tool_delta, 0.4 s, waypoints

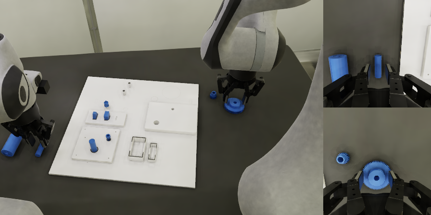R 228 669 648, 0 100 1, 99 0 -11, 47. L -339 660 482, 0 100 1, 99 0 -10, 29. Camera 702, 0 74 67, 100 0 0

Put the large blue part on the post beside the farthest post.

R495501501500500500500 L499501515500500500500
